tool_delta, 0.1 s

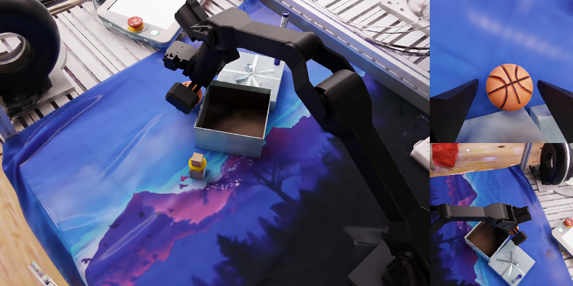R -50 678 652, -34 92 18, 46 0 89, 86. Camera 711, 1 80 60, 100 -1 0

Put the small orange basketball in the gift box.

R500500500500499500462
